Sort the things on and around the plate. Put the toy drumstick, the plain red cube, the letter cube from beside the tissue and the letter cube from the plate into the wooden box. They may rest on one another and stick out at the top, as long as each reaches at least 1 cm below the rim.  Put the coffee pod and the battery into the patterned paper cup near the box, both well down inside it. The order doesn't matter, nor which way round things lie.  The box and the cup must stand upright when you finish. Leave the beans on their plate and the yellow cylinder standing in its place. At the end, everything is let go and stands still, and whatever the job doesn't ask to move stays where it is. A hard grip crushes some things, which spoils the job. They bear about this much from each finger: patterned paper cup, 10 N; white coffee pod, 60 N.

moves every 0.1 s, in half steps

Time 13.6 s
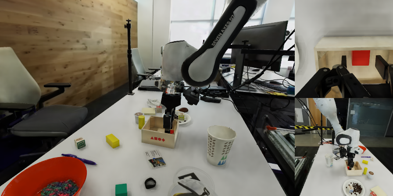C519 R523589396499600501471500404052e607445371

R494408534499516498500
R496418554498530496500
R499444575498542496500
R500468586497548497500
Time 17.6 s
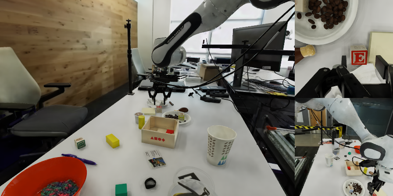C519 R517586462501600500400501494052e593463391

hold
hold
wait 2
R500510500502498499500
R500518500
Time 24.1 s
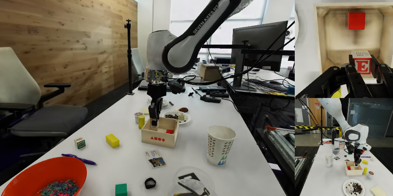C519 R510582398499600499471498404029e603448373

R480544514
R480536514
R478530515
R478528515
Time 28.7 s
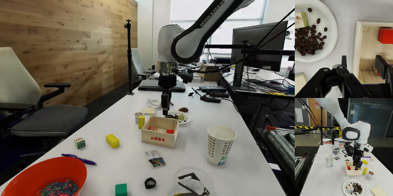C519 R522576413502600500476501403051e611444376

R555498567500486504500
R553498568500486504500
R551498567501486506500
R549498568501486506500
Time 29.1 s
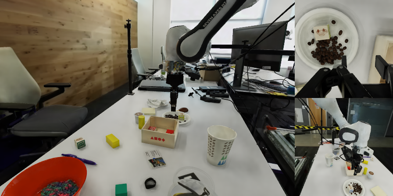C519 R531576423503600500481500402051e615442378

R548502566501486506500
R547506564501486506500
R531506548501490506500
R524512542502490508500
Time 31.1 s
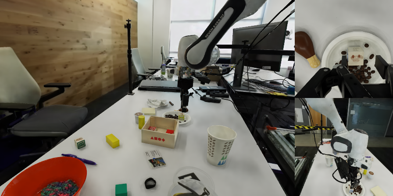C519 R546584439502600500490500400051e616443383

R489508509
R493506508
R493502503
R495498503
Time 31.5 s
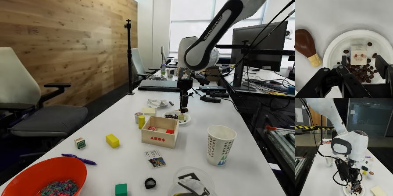C519 R546586440500600500491500400051e615444384

R496498500
hold
hold
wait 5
R501512497
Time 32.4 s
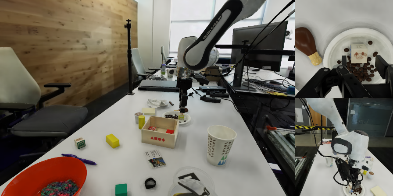C519 R545585440500600500491500400051e615444384

R501522497
R502528499
R501528502
R499526503500502500500
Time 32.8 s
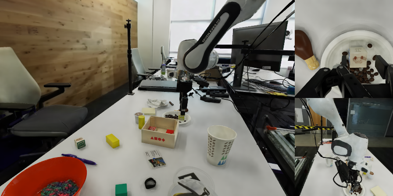C519 R545589439501600499491499400051e613445385

R497518503
R496516506
R494516507
R494518507
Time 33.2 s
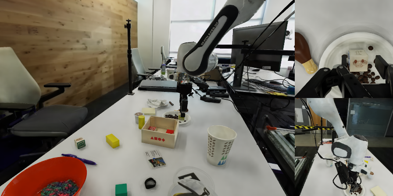C519 R546591439501600499490499400051e612446386

R494514507
R494508507
R494504507
R494500507
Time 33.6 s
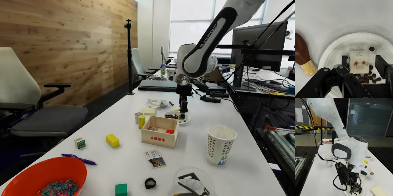C519 R546593439501600499490499401051e611447387

R496500506
R496500506
R497500503
hold
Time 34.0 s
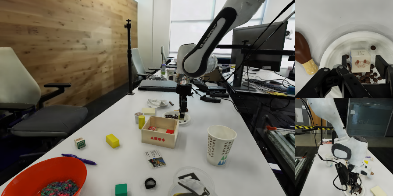C519 R545593440501600499490499401051e611447387

hold
hold
hold
R500500500500500500460
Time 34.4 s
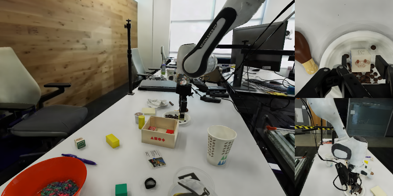C519 R545593440500600500490500401050e611447387

R500502500500500500460
R500500500500500500460
R500500500500500500461
R500500500500500500470
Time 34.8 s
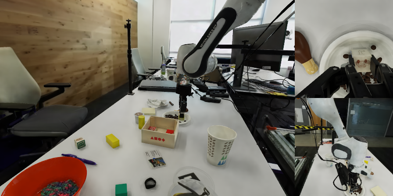C519 R545593440500600500490500401030e611447387

R500498500500500500470
R500482500500500500470
R500466500
R501436497
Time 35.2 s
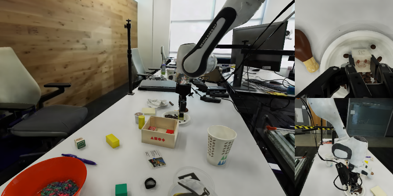C519 R544592440500600500490500401030e611447386

R503412492500502500490
R498396477499504498490
R494392463498508496490
R484408441500510496490
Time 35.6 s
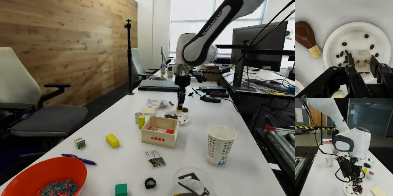C519 R541580439498600500489499401030e616443383

R475428426502512495490
R467452414501512493490
R465472410501514493490
R466482412501514493490
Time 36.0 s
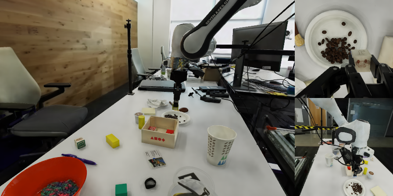C519 R533574427497600499484499401030e618441378

R467488418501514493490
R466488421501514493490
R462488423501514493490
R460490424502514495490
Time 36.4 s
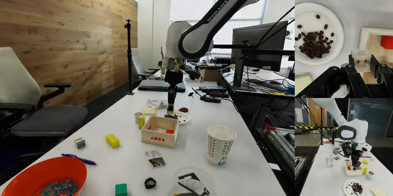C519 R526573415497600499479498402030e617441375

R459492424504514494490
R457500425503512492490
R458508427503512492490
R463530440503510492490
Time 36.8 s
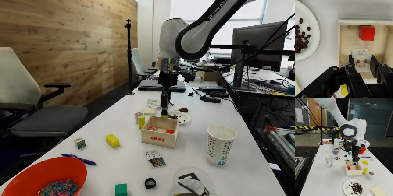C519 R519573402497600499474498403030e614442373

R471550452503506492490
R484544474503504492490
R490552493505504496490
R494552505505504497490
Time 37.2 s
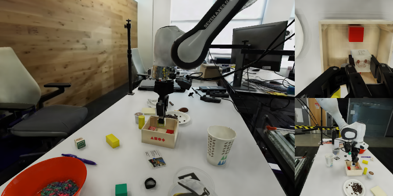C519 R516580397499600498473498404030e609444373

R497550508505504497490
R499542507505504497490
R498536505505504497490
R498528505505504497490
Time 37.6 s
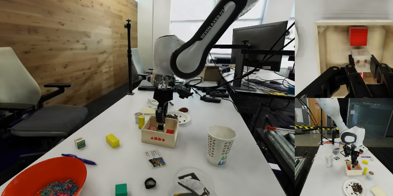C519 R516587397499600498473498404030e605447374

R498524505505502497490
R498520505505502497490
R500520504505502497490
R500520504505502497490
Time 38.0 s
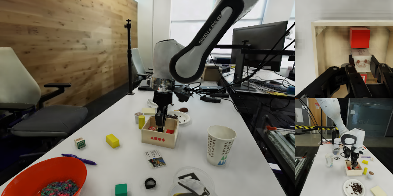C519 R516590397500600498473498404030e603449375

R500520504505502497490
R500514504506502499490
R500508504506502499490
R500502504505502497490
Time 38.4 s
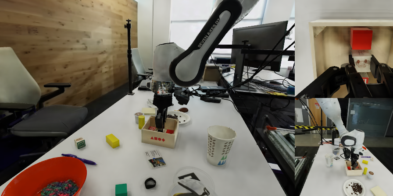C519 R515592397499600498473498404030e601450375

R502500504505504497490
R502498504505504497490
hold
hold
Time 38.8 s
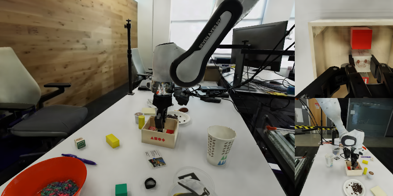C519 R515592397500600500472500404030e601450375

R503500503
R503500503
R503500503
hold
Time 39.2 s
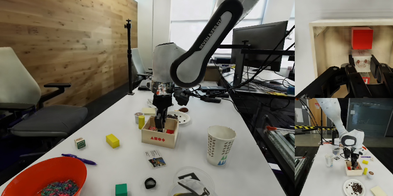C519 R515592398500600501471501404030e601450374

hold
hold
hold
R502498499497498499522
R502498499498498501522
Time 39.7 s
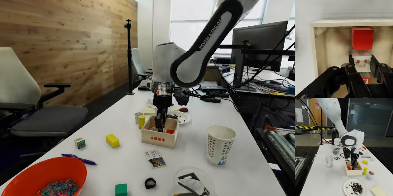C519 R516592398500600501471501404030e601450374

R500498500498498501522
R500496500498498501514
R500476500498498501506
R500456500
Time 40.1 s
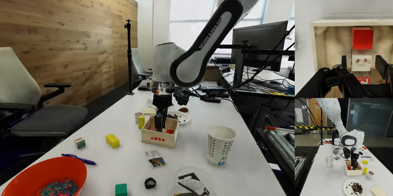C519 R515592398500600501472501404052e602449374

R503430503
R508408507
R523412527498492501500
R537422547498486501500
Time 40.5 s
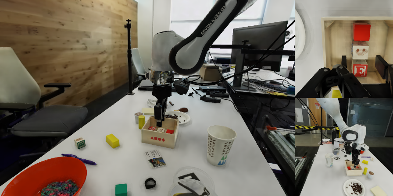C519 R515581400501600501474501404052e606446374

R548450566498482501510
R557472575498480501510
R564490576498480501507
R565496574498478501500
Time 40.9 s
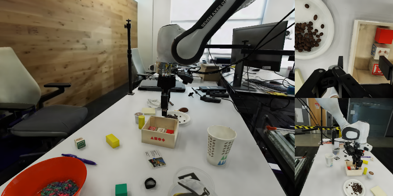C519 R521577413501600501483501401062e611444376

R561496571498478501500
R559494570497478503500
R556494569497478503500
R556494569497478503500
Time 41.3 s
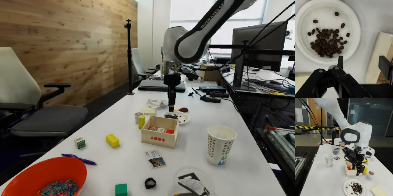C519 R528577424502600501493501400062e613443379

R554494570497478503500
R553492568497478503500
R553492568497478503500
R551494569497478503500
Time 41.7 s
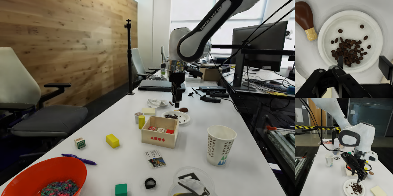C519 R537577438502600501506501400062e615443383

R550494570497478503500
R549494572497478503500
R545494574497478503500
R541494576497478503500
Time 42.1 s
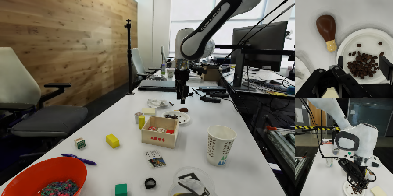C519 R545576450502600501517501401062e617443386

R540502576497478503500
R537510575497480503500
R523514555497486503500
R516526545499486503500
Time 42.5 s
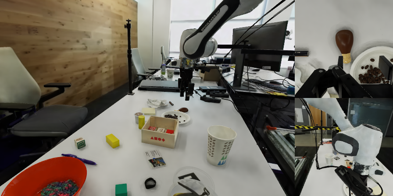C519 R552577460501600501526500403062e618444389

R509532538499486503500
R506534537499488503500
R502530534500490504500
R498530529500494504500
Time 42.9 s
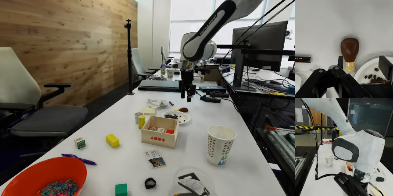C519 R555580464503600500532499405062e617446392

R495530522501496506500
R490528518501496506500
R489528514501498506500
R489526514501498506500
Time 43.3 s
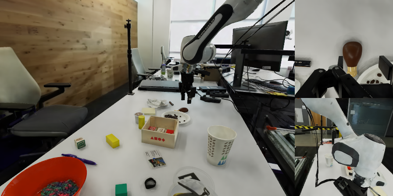C519 R555584465503600499533498406062e616448394

R489526514503498507500
R491526513503498507500
R490520511503500507500
R492514510501500506500
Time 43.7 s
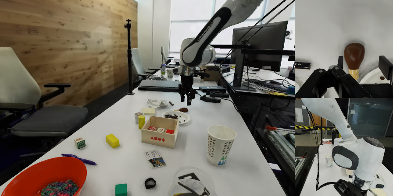C519 R555586466503600499534498406062e615449395

R491508509501500506500
R491506509501500506500
R491504509501500506500
R490506507501500506500
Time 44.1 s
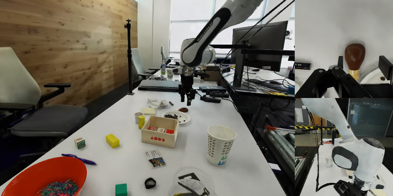C519 R555587466502600499534499406062e614449396

R490506507
R493506503
R494504501
R496502500
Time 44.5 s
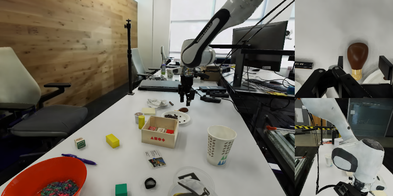C519 R554588467500600500534500406062e614450396

hold
hold
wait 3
R501514497
R501526497
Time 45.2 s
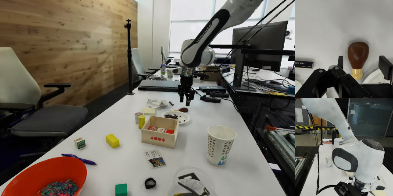C519 R554588467500600500534500406062e614450397

R498536496
R498538496
R499534498
R499524498
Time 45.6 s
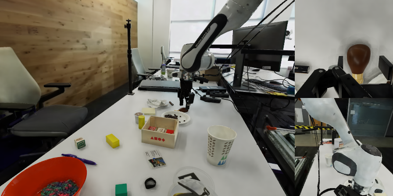C519 R554593467500600500534500406062e612452398

R498518501
R498516501
R499516503
R499518503
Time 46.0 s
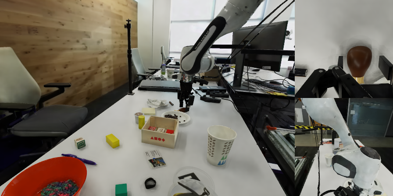C519 R554595466500600500534500406062e611453399

R499514503
R498510501
R498504501
hold
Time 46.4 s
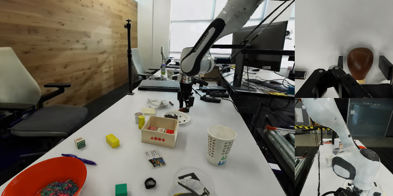C519 R554597467500600500534500406062e611454400

hold
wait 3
R500502500500500500460
R500502500500500500460
R500502500500500500460
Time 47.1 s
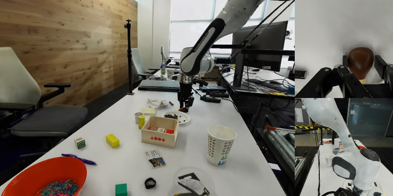C519 R554597467500600500534500406045e611454400

R500500500500500500460
R500500500500500500460
R500500500500500500460
R500482500500500500460
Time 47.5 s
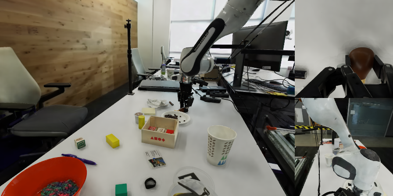C519 R554597467500600500534500406041e611454400

R500466500
R501440497500502500490
R503414492500504500490
R502398475499512498490
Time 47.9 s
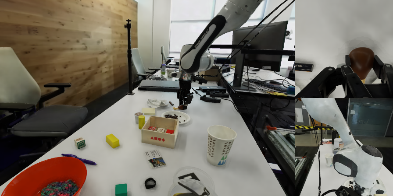C519 R552592468499600501534501406041e612452398

R499392461498518496490
R492406435498522496490
R488424417497524495490
R488448402497524495490
